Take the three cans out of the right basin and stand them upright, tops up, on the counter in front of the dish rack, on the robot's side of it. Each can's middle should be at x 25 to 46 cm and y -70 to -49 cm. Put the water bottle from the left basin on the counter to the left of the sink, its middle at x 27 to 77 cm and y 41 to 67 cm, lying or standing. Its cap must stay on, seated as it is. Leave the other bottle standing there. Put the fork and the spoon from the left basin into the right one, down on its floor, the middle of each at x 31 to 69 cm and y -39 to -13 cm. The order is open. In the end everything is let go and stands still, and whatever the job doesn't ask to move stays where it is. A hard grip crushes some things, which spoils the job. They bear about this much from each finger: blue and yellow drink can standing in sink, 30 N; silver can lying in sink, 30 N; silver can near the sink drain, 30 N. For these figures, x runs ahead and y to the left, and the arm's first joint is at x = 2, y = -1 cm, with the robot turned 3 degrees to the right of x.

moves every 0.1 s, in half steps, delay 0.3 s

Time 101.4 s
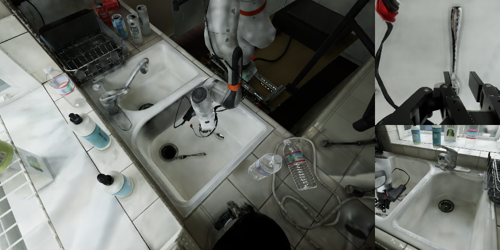C563 R531728364525597503557483581030e537567419

R499496503
R499496503e510496498
R499496503e510496498
R501496502
R501494502
R502494499
R500494500
R501496502
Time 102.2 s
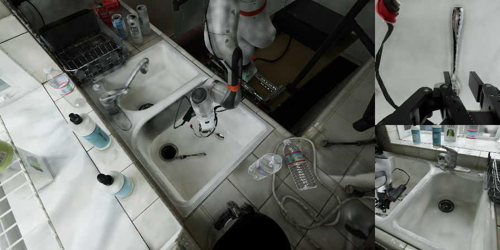C563 R531728364524597504556483581030e537567419

R502498504
R502498505
R502500505
R502500505
R502500505
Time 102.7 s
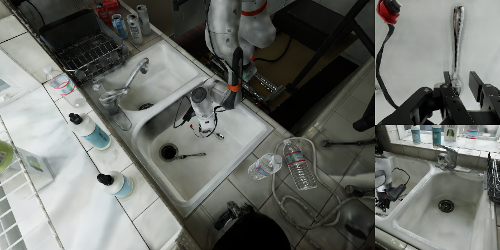C563 R531727364524597503557484581030e537567418

R511528510502494499500
R519556513501488497500
R518570511499490498500
R516578506499492498500
R509570500
R503558497
R498544490
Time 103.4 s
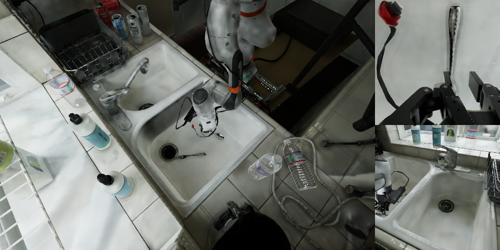C563 R534733367525597504554482582030e536569416

R496536486
R495528485
R494524483
R493522485
R493522485
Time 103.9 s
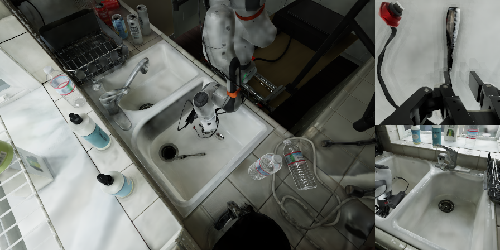C563 R535738368526597505553482583030e533573413

R493522485
R493522485
R496522486498500501470
R499518492500502500470
R499508494500502500473
R504504500502502499482
R507504506502502499491
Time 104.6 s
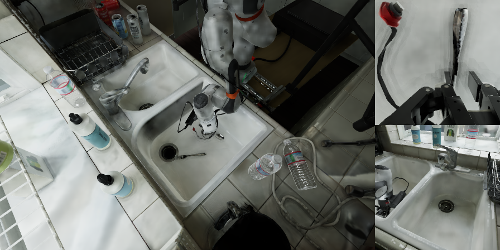C563 R534740366525597504552484584013e532575412

R508502507502502499493
R508502507502502499493
R508502507502504499493
R508502507
R508502507
R508502507
R508502507
R505482506
R505462506
R503426501
R501390497
R499354494
R499332492
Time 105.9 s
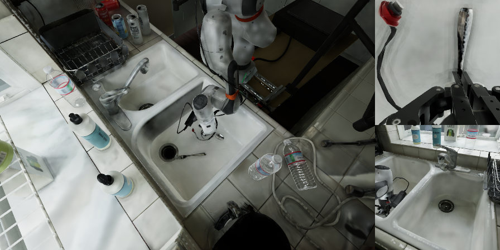C563 R533739364524597503552484584007e534572414

R502322495
R505324498
R510368508
R514414516
R516454521
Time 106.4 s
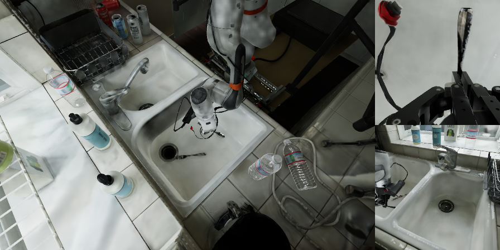C563 R531717359524597503552484584007e541563422

R519478527502502495493
R520484526502502495493
R520484524502502495493
R515482518
R508482512
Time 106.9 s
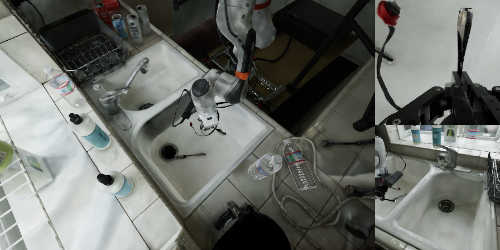C563 R531709359524597504553484583007e550557428

R503486507
R502492504
hold
hold
R499504498
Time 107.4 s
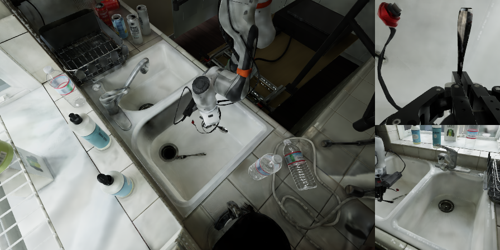C563 R532706361525597504553483583007e552556429

R498504496
R498504496
R498504496
R500504496
R500504496
R500504496
R500504496
R498504496
R498502495
R498500495
R498500495
R498500495
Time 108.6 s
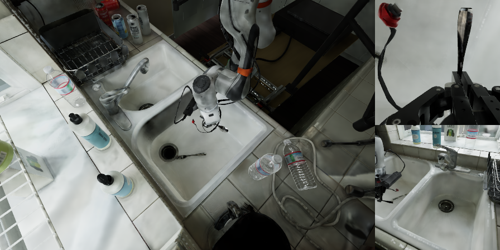C563 R533706362525597504553483583007e552556430

R498500496
hold
hold
hold
hold
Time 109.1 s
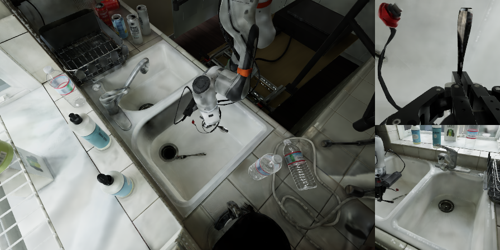C563 R533706361525597504553483583007e553556431

R488460517499514503493
R476420530495528504493
R462384548494542507493
R456362568496548511493
R457360583497552512493
R457368590498556514493
R458384591499558513493
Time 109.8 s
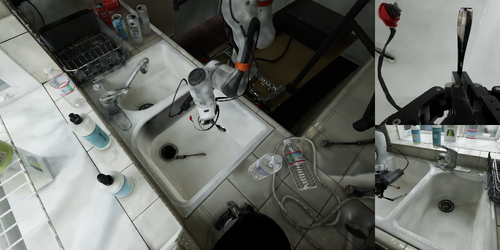C563 R527696362526597497565485574007e560553436

R456398592499560512493
R453416589500560509493
R448428589500560509493
R447444586499560507493
R445454582501558506493
